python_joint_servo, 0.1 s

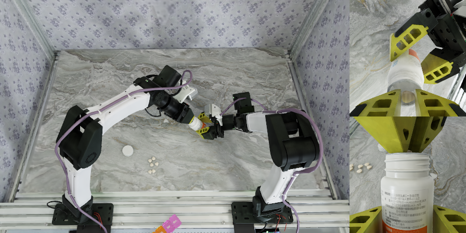R joints 9 102 44 -1 -66 -56, 299 -102 85, 6 93 -35, 100 -7 -1, 42. L joints -41 113 92 -44 32 -4, 301 -61 137, -6 -63 -78, -66 -56 50, 11. Camera -164 -15 963, 50 0 -87, -1 -100 -1
right.servo_j([0.161, 1.776, 0.763, -0.021, -1.156, -0.978])
right.gripper.move(0.042)
left.servo_j([-0.723, 1.973, 1.606, -0.761, 0.555, -0.074])
left.gripper.move(0.011)

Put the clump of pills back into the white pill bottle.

right.gripper.move(0.000)
left.servo_j([-0.717, 1.966, 1.605, -0.767, 0.554, -0.073])
left.gripper.move(0.000)
